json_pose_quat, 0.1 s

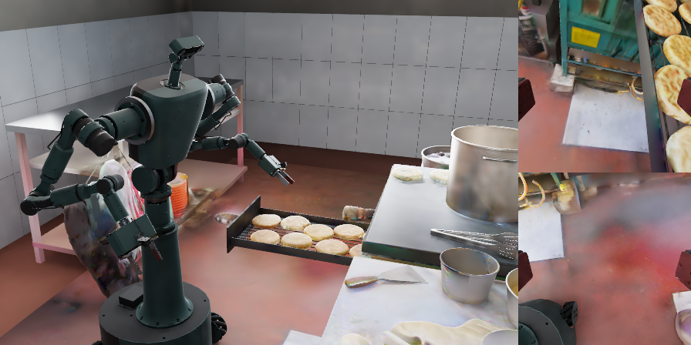R 355 -421 122, 55 0 -84, -3 -100 -1, 86. L 447 416 130, 81 -1 -59, 18 -95 27, 86. Base. Head 0 45. Camera 1331 -1522 950, -44 83 -34, 88 47 0
{"right": {"position": [0.355, -0.421, 0.122], "rotation": [0.003, -0.958, 0.014, -0.287], "gripper": 0.086}, "left": {"position": [0.447, 0.416, 0.130], "rotation": [0.081, 0.880, 0.145, 0.446], "gripper": 0.086}, "base": [0.000, 0.000, 0.000], "head": [0.000, 0.791]}

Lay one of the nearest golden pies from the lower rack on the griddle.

{"right": {"rotation": [0.003, -0.958, 0.014, -0.288]}, "left": {"rotation": [0.080, 0.880, 0.144, 0.446]}, "base": [0.010, -0.001, -0.019]}
